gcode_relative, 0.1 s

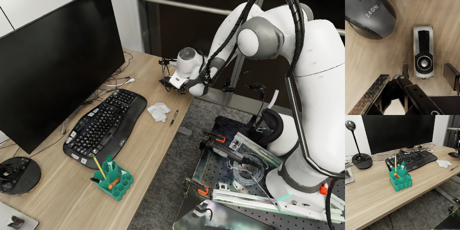R 593 -349 27, 16 -32 -93, -87 -50 2, 55. Camera 257 453 831, 29 -57 -77, -89 -45 0

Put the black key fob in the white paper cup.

G91 G1 X-0.9 Y0.7 Z-0.9 A0.1 B0.2 C-0.1 S55.0
